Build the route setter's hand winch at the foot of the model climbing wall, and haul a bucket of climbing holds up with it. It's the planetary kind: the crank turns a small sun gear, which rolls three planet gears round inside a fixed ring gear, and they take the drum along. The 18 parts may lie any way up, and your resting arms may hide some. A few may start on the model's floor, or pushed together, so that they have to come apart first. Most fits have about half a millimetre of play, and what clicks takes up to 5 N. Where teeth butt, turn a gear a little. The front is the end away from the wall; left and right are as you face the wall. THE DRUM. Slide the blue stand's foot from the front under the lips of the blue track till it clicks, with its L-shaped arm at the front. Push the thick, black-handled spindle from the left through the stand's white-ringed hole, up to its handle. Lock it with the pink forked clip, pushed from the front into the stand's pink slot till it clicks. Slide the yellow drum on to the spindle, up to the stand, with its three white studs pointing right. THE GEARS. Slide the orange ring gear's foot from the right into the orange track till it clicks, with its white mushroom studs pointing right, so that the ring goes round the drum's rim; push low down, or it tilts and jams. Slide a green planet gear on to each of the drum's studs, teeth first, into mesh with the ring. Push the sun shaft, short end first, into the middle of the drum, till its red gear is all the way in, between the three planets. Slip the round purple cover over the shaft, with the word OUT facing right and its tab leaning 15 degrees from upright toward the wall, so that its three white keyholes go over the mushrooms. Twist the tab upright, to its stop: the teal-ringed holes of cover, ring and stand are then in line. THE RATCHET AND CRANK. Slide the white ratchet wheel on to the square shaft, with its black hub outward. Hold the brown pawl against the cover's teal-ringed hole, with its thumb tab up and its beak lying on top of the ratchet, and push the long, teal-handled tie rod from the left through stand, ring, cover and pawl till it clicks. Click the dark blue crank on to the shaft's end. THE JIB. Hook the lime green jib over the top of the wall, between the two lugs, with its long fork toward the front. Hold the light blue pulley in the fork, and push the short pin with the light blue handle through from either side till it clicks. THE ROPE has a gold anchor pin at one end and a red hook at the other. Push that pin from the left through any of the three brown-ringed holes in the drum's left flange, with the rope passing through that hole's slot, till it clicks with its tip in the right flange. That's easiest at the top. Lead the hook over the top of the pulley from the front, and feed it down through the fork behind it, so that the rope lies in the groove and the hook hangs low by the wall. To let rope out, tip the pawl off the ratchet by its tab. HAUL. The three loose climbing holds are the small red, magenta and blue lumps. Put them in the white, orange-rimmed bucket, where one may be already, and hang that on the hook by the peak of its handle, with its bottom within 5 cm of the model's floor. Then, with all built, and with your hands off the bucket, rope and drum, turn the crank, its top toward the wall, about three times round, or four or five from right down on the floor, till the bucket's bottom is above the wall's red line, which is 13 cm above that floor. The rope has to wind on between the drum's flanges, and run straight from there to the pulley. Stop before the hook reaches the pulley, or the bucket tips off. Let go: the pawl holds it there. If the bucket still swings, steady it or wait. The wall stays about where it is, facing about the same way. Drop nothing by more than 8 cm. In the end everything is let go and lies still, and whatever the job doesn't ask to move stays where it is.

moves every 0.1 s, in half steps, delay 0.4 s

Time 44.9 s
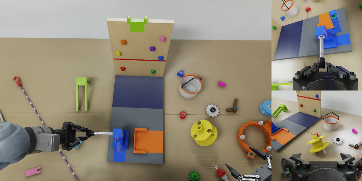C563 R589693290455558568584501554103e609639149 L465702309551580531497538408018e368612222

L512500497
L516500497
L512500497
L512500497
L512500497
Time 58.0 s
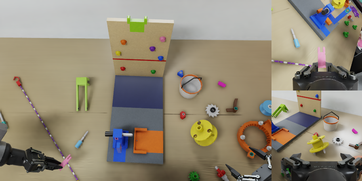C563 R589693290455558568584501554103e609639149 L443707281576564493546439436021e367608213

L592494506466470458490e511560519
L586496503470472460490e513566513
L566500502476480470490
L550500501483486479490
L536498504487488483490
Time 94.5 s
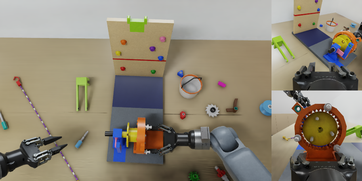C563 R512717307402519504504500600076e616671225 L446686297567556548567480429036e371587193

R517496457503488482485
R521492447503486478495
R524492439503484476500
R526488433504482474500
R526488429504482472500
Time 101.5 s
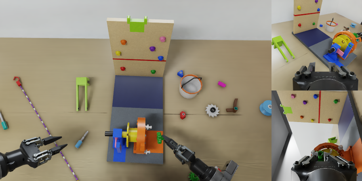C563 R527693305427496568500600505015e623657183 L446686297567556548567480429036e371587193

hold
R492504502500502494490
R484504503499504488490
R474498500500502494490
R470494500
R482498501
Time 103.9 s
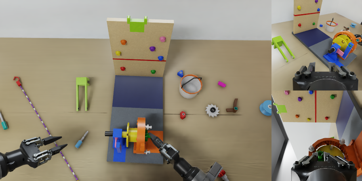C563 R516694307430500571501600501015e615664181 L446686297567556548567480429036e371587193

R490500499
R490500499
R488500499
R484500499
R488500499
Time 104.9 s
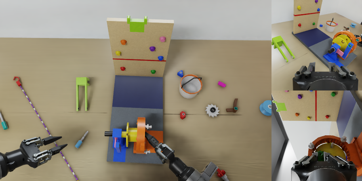C563 R513694307430500572501600502015e613666181 L446686297567556548567480429036e371587193

R498500500500500500514
R498500500500500500511
R500500500500500500509
hold
hold
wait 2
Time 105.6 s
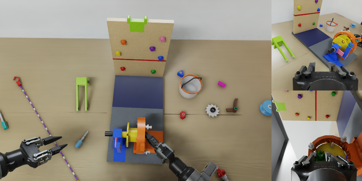C563 R513694307430500572501600501024e613666181 L446686297567556548567480429036e371587193

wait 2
R511500489
R521500477
R540504460502498496500
R553504447502496494500
R547510459507488484506
R532512474511480477506
R537514482518474467505
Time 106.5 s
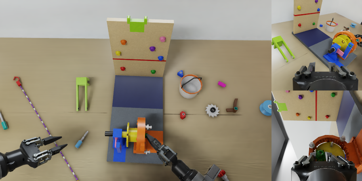C563 R516693304430499571501600502025e616663180 L446686297567556548567480429036e371587193

R543518477520470461500
R552520473523466455500
R554522471525462453500e552422543
R556522471525462453500e545420545
R558522473525464453500
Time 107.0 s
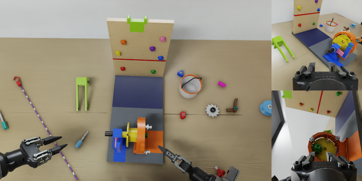C563 R526695295419507559520597516031e629647183 L446686297567556548567480429036e371587193

R554520471525464453500
R552518471525462453500
R548516467525462453500
R548516469525462455500e499476480
R548516467523462455500
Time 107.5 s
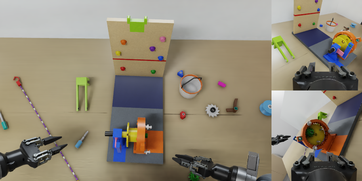C563 R540700287412533534547574548031e642626194 L446686297567556548567480429036e371587193

R552512473525464455500
R550510473527462456500
R548512471525462455500
R546512469525462455500
R544510469525462457500
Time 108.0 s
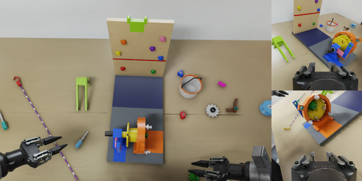C563 R554706279425565515548537580031e644614196 L446686297567556548567480429036e371587193

R521504479513478477500
R498498492502494496500
hold
hold
hold
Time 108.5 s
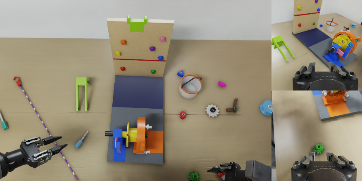C563 R567709273452587512526501597031e642613189 L446686297567556548567480429036e371587193

hold
R484524503
R468546506500500502500
R468548504
R476544505
R482538505
R486534503
R494520502
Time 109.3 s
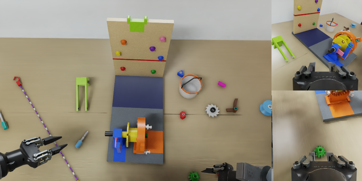C563 R563715273452587512524500597031e644611196 L446686297567556548567480429036e371587193

R500508498
R502502500498500502469
R502502500500500502469
R502502502500502500479
R502502500500502500485
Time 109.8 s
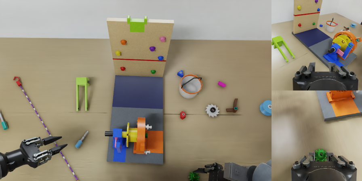C563 R559722274452587511524500597031e646606211 L446686297567556548567480429036e371587193

R502502498500500500485
R502502498500500500485
hold
hold
R500476498
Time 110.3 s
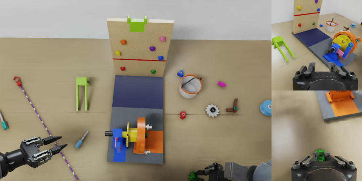C563 R558722274451587512524501597016e646606210 L446686297567556548567480429036e371587193

R500452498
R491432510
R491430510
R494456508
R492480508
R496492504
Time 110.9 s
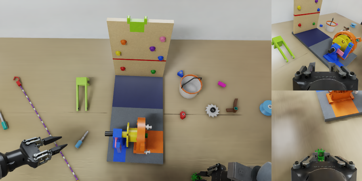C563 R560717273452587510525502597016e646609203 L446686297567556548567480429036e371587193

R496494504
R496494504
R496494504
R496496504
R498498502
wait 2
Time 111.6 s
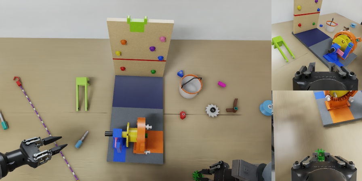C563 R559710274452587511525501597016e645611198 L446686297567556548567480429036e371587193

hold
R481496519483516517490
R466492538466532532490
R477500553464538532490
R479504553464538534490
R479506549462538534490
R481510547460538532490
R477510545460538534490
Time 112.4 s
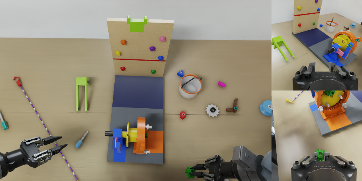C563 R552708278438578506537522591016e646608208 L446686297567556548567480429036e371587193

R475508543460536534490
R473506542462536534490
R471504544462536534490
R469506542462536536490
R469504544462538536490
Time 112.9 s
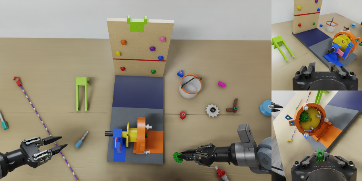C563 R543705292417555508548565559016e643600235 L446686297567556548567480429036e371587193

R470506540462536536490
R466504538462534536490
R470504532466530530490
R474502527472526526490
R479502521479520521490e478518537
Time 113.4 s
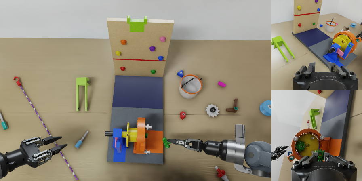C563 R533703306408527528530595511016e638607251 L446686297567556548567480429036e371587193

R481502515481516517490e478510537
R485502515483514515490
R483500515485514517490
R488502505489508509490
R496502498
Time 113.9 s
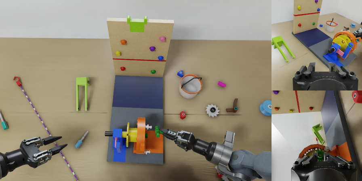C563 R527703313411515543509598484016e634614258 L446686297567556548567480429036e371587193

hold
hold
hold
hold
R492502498
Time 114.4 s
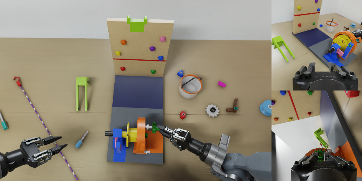C563 R524703316414511549499597476016e631617261 L446686297567556548567480429036e371587193

R486504497498502498490
R476502499
R470500498
R480500499
R494502496
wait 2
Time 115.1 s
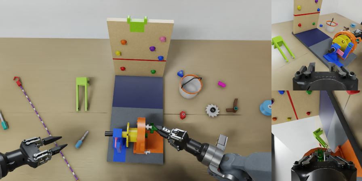C563 R522703316414513550500597475016e631617262 L446686297567556548567480429036e371587193

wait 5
R498502500
R496504500502502500490
R492502502
R490500501
R488496503
R488498499
R486498499
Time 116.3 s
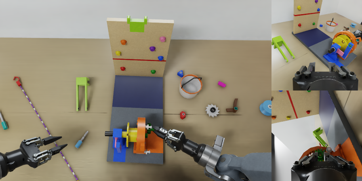C563 R520704315414513550500597475016e630618263 L446686297567556548567480429036e371587193

R486498499
R484498497
R488500499
R488500499
R488500499
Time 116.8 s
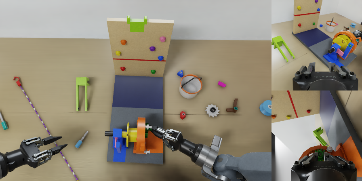C563 R517704316415512551499597476016e629619264 L446686297567556548567480429036e371587193

R486500499
R488500499
R488500499
R486500499
R484500499
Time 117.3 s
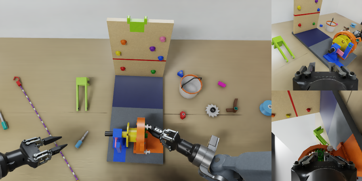C563 R515704316415512551499597476016e628620265 L446686297567556548567480429036e371587193

R490500499
R490500497
R500500500
hold
hold
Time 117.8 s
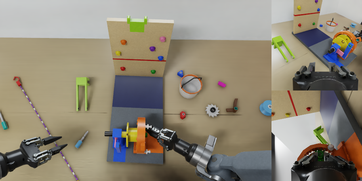C563 R513704316415512551499597476016e627620266 L446686297567556548567480429036e371587193

hold
hold
R498500500500500500516
R498500500500502500516
R500500500500502500513
R500500500500500500505
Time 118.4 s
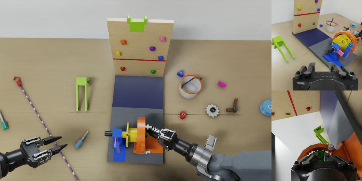C563 R513704316415512551499597475016e627620266 L446686297567556548567480429036e371587193

hold
hold
hold
hold
hold
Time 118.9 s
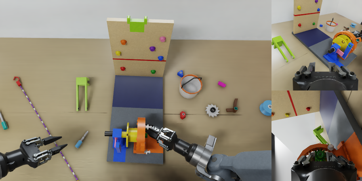C563 R513704316415512551499597475030e628619265 L446686297567556548567480429036e371587193

R514498493
R527496484
R552494469500498496500
R565490456500494492500
R561498456497486480500
R547502459498476470500
R551494457500468460500
R559498447499462452500
R561494446499462452500
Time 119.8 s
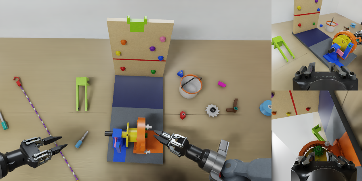C563 R523704308413518547506597475030e634614257 L446686297567556548567480429036e371587193

R561492448499460452500
R559494443499460452500
R559494447501460452500
R558496443499460452500
R558498443499458452500e480426531
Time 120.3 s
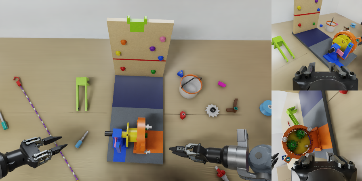C563 R541706291420559512557581484030e642596238 L446686297567556548567480429036e371587193

R558498439497456452500e456386571
R564500436497456448500
R562502434497458450500
R560502429495458450500e404398598
R560502429495458450500e375400617
